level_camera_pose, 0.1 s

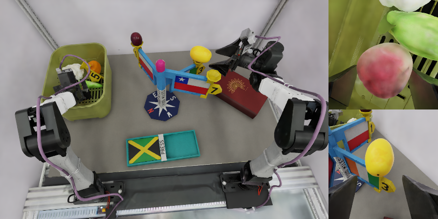R 211 549 518, -91 -1 42, 42 0 91, 83. L -463 768 454, -48 69 53, 84 20 50, 88. Camera 816, -1 89 45, 100 1 0
R553637380409499542542500591083 L384692364452569553584520550088

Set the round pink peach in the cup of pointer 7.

R553637380409499542542499591083 L384691367453568557586519548089
